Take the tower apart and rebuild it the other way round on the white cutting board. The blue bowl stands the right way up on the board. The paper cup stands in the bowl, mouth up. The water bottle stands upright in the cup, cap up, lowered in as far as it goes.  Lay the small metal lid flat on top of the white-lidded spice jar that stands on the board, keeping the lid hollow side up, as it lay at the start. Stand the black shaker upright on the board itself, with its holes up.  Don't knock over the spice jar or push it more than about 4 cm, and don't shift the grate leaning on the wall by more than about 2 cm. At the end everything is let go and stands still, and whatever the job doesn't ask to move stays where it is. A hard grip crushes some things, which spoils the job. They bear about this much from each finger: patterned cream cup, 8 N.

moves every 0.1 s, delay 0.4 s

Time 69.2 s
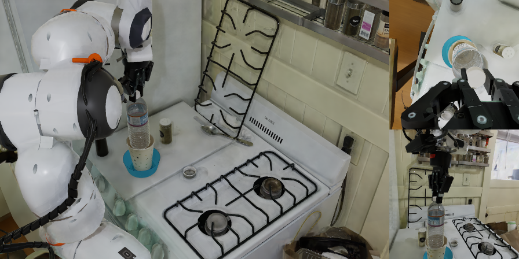C540 R457692511492600505552500586028e443606391

R499520496
R499518496
R500516497
R500515497
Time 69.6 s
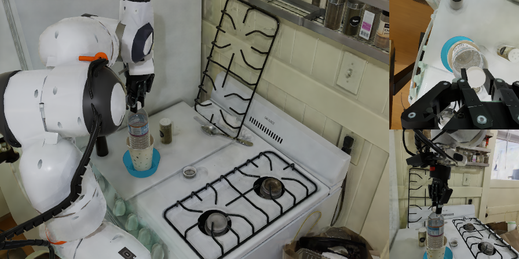C540 R457701512491600505552501585028e445606393

R500515496
R500515496
R500514496
R499514496
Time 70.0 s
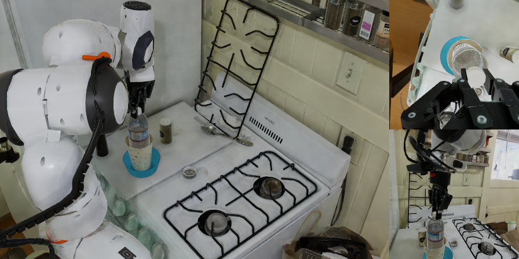C540 R456706512491599505552501585028e445606394

R499513496
R500510496
R500507496
R500505496
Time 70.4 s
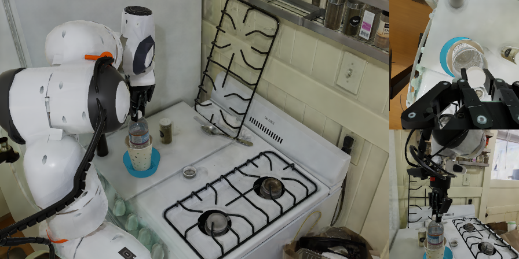C540 R456709511491599505552501585028e446606395

R500505496
R500505496
R500504496
R501504496
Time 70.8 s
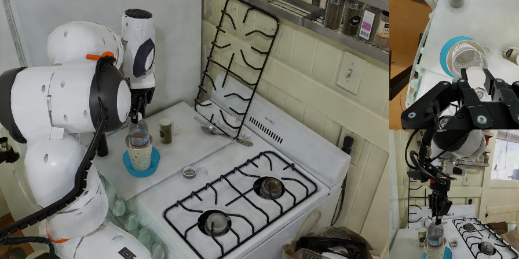C540 R456711511491599505552501585028e446607396

R501504496
R502504496
R502503496
R502503497
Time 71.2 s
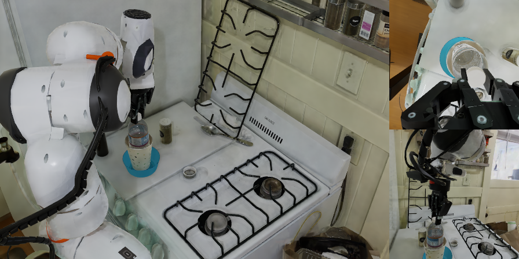C540 R456711512491599505552500586028e446607396

R502503497
R502503497
R502503497
R502502498499500500530
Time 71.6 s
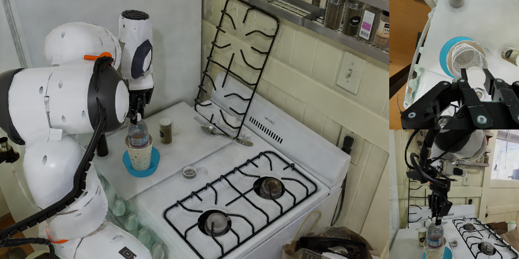C540 R456711511492600506551499586028e445606395

R502502498499500500530
R503483497499500500529
R504462499499501501520
R515451498500504501511
R525447496500508502500
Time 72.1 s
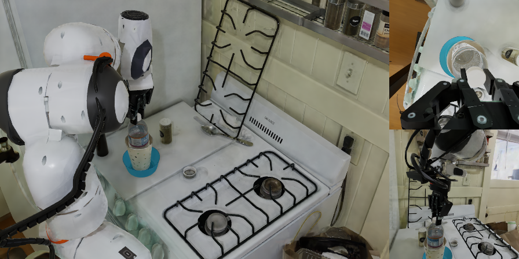C540 R456712511493600506551499586033e445606394

R533468494501511502500
R535491493501513503500
R534510493500514505500
R531523495500514505500
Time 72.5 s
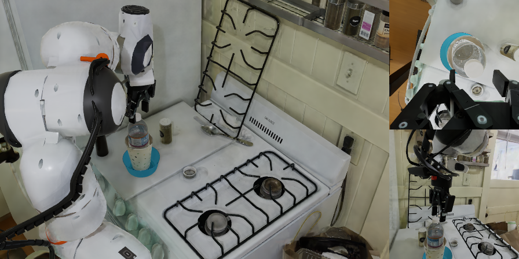C540 R459706510494600506552499585058e444606393

R528530499501513505500
R525534501502512505500
R515524504502509504500
R515524504502508504500
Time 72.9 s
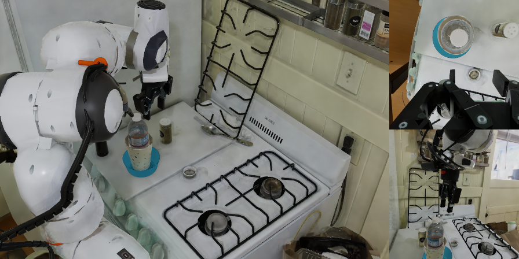C540 R471703507495600507561498579058e444606391

R516526505502509504500
R520531505502509504500
R516524505501508504500
R517527505501507504500
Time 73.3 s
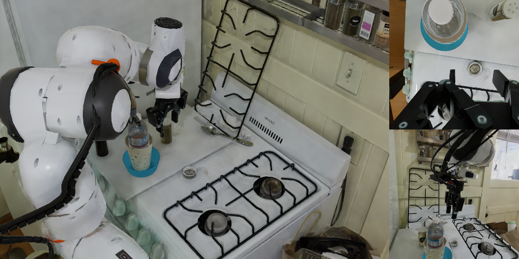C540 R479714505494600508569498573058e447606393

R518529506501508503500
R520532506501508503500
R516526505501507503500
R515523506501506502500
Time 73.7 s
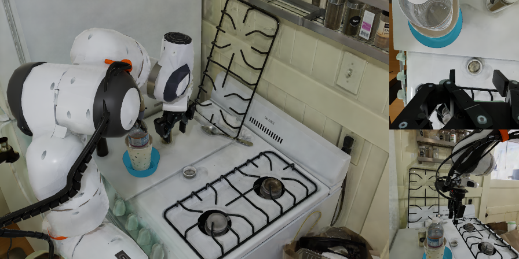C540 R484723504494599509573498568058e451607397

R514519506501505502500
R513517506500505501500
R512515505500505501500
R511512506500504501500
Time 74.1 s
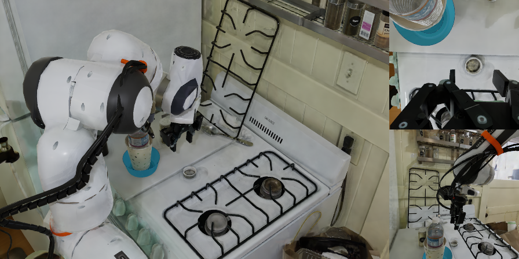C540 R489732504493599510577499564058e455608401

R510510506500504501500
R510508506500503501500
R509507506500503501500
R509507506501503501500
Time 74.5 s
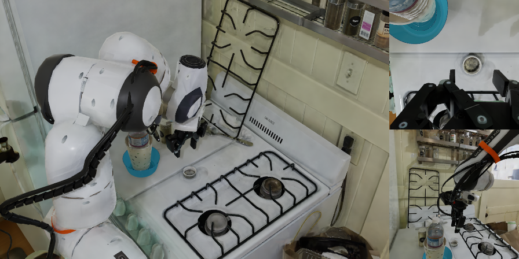C540 R491737504492599511578499562058e458609404

R509507506501503501500
R508505505500503501500
R507502505
R506500506
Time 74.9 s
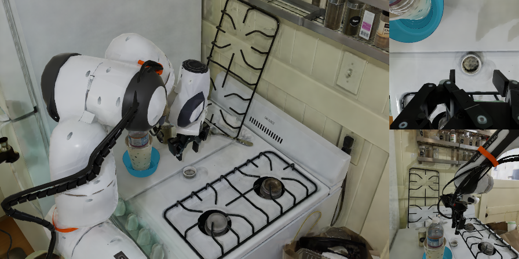C540 R493741504492599511579499561058e461610406

R505498506
R505498507
R505498507
R505498507
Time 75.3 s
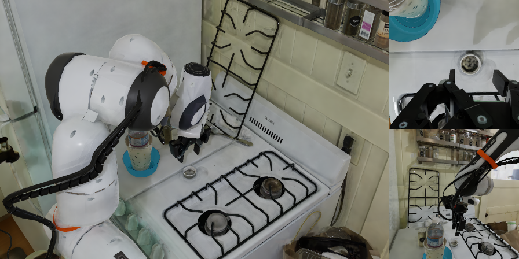C540 R494742503492599511580500560058e462610407

R504499505
R502500503
hold
hold
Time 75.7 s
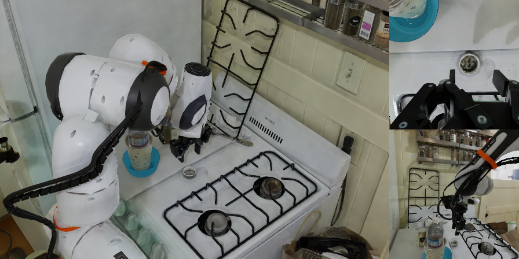C540 R495742504492599511581499559058e462610407

R498499499
R498499498
R499499498
R499499499
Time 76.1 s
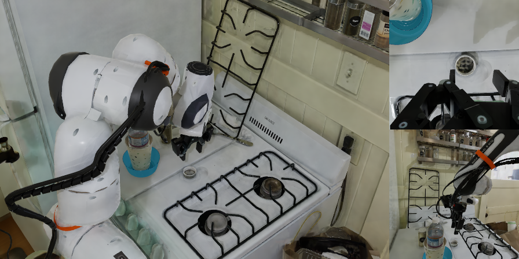C540 R496742506492599512581499558058e463611408

hold
hold
hold
hold
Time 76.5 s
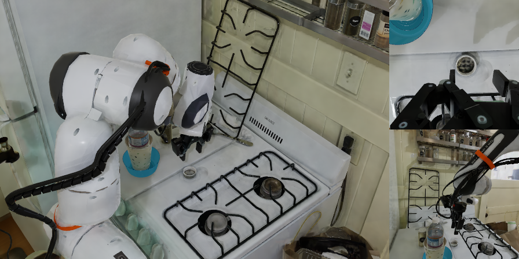C540 R496742505492599511581500559058e463611409

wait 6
R499514498
R498525498
R498534497
R499534499
R499533501
R500529503
R501525503
R501522503
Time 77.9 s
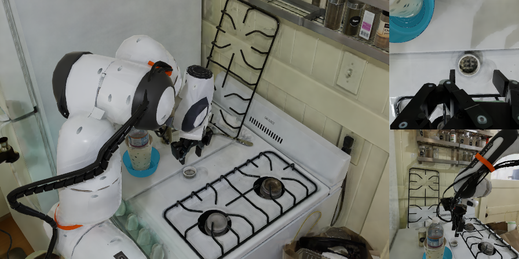C540 R495746504491599510581501559058e464612410

R501519503
R501518503
R501517503
R501517502
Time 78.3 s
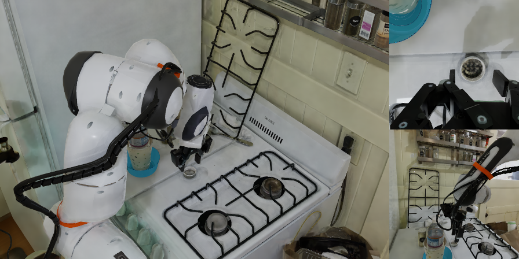C540 R495753504491599510581502559058e468614414

R502516502
R502513502
R502510502
R501508503
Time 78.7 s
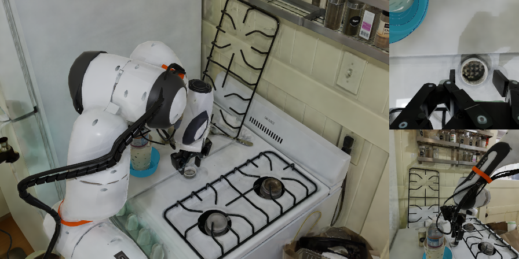C540 R495757504491599510581502559058e469615416

R501507503
R501506502
R500505500
R500502499
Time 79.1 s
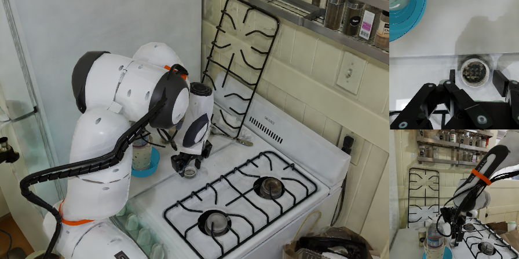C540 R495759504491599510581502559058e470616417

hold
hold
hold
hold
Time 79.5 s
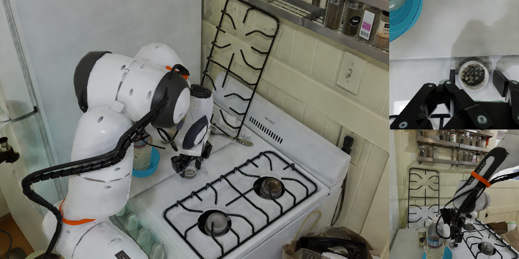C540 R495761505492599511581500559058e471617418

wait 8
R500499500500500500477
R500500500500500500477
R500501500500500500480
R500501500500500500490
R500480500500500500492
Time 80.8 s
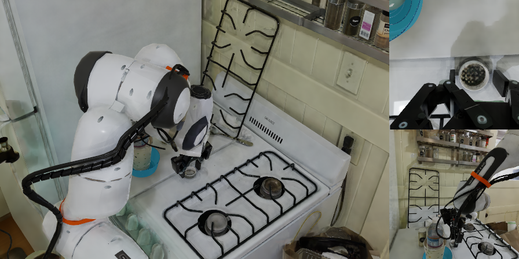C540 R495761505492599511581500559056e471617418

R499459501500500500492
R494444510500500500492
R488435519
R479440533
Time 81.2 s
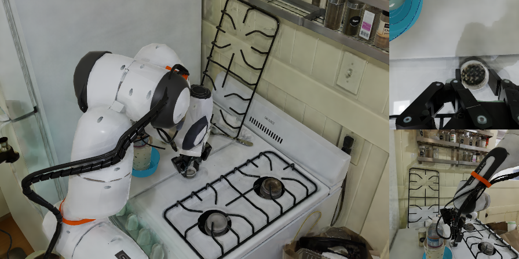C540 R495760505492599511581500559043e470616417

R472448543
R471462546499501503490
R474472546499500504490
R479480541498500503490
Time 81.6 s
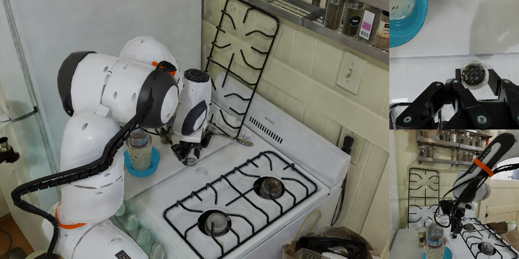C540 R495746508494599512581497559043e465612412

R482485542498500503490
R482489544498500503490
R482492544498500503490
R487498535498500503490
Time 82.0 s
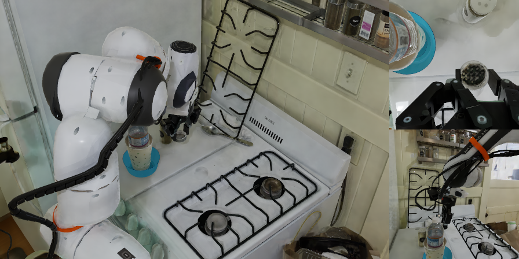C540 R486732519494599513581497559043e460611410

R489500531498500503490
R490501528498500503490
R491501526498500503490
R491501525498499503490
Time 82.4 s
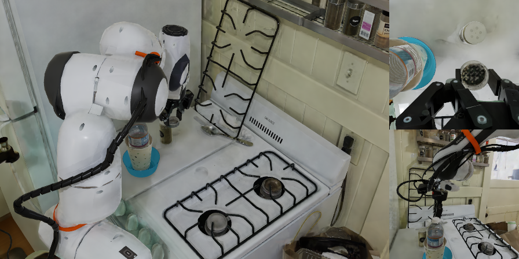C540 R481726529494599514581497558043e460612413

R492502522498499502490
R493502520498500502490
R494503518498500502490
R494503517498500503490
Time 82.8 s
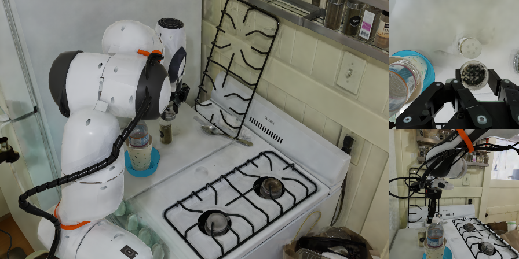C540 R478724534494599513581497558043e461614417

R494503516498500503490
R495504515498500502490
R496505513498499502490
R497506511498499502490
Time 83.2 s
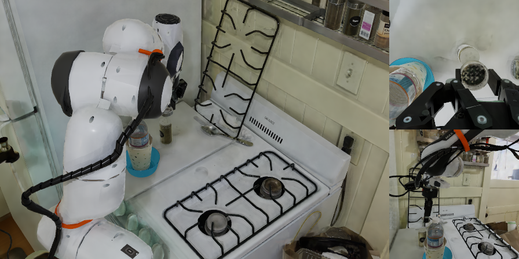C540 R476723538494599513581497558043e462615419

R498506509498499502490
R499506508498500502490
R499506508498500502490
R499506508498500503490
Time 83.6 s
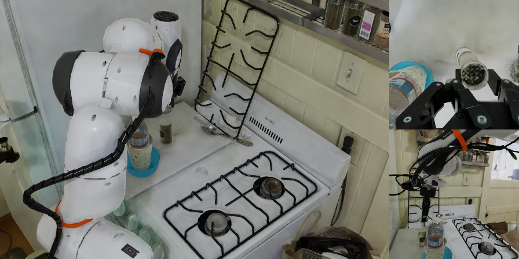C540 R474722540494599513581497558043e462616420

R499505507
R499504506
R500502503
hold
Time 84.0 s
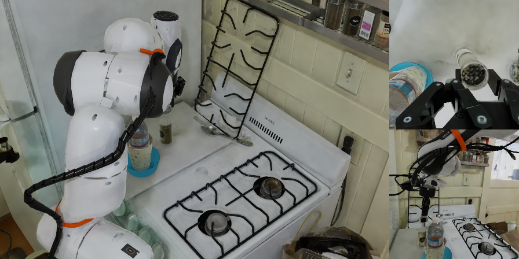C540 R474723540494599513581498558043e462616421

R500498499
R500498498
R500498498
R499499498
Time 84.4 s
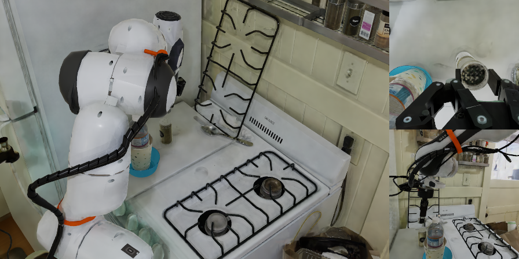C540 R474724542492599511581500558043e463618424

R499499498
R499499498
R499499497
R499499497
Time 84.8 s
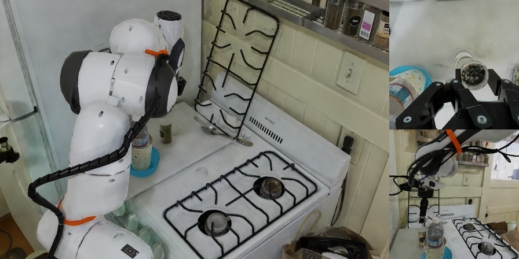C540 R474724543492599511581500558042e464618424

R499499497
R499499497
R500499497
R500499497
R500499497
R500499498
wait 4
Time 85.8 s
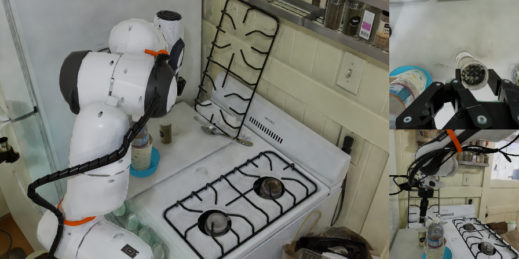C540 R474724542491599511581500558042e464618423

hold
R500510501
R500517501
R500517502
R501520505
R502520507
R502520508
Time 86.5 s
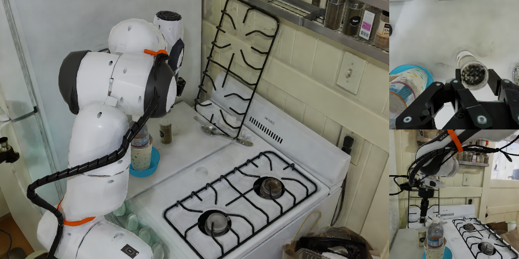C540 R474724541491599511581501558042e463618423

R502516508
R502515509
R502514509
R502515509
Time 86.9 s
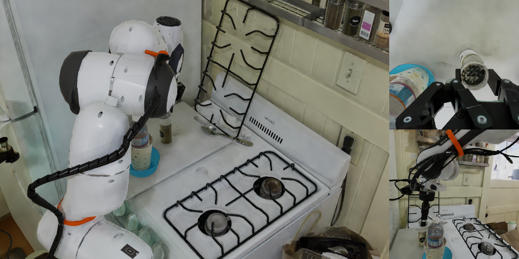C540 R473728540491599510581501558042e464618423

R502516509
R502516509
R502513509
R502510509
